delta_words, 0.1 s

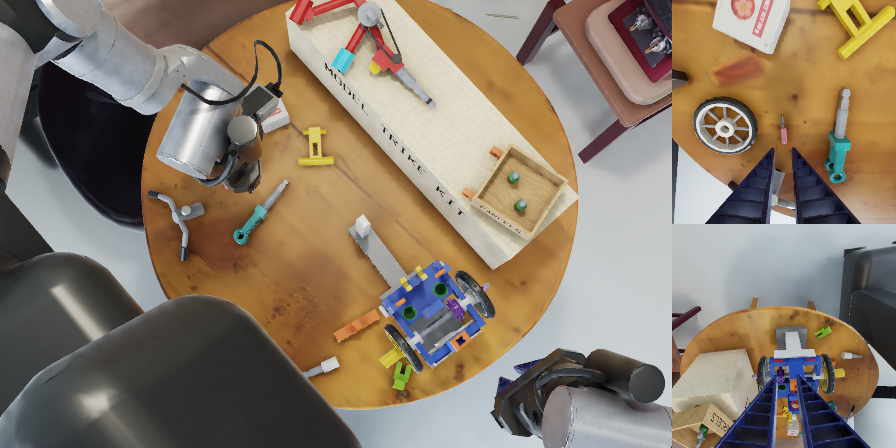R 219 1093 -16, -9 99 12, -81 -1 -59, 21. L -158 1255 280, 2 100 3, 77 1 -63, 19. Camera 1312, 0 99 16, 100 0 0

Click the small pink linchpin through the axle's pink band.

R right 0 open 1 L down 15 tipnear 1 ccw 1 close 6
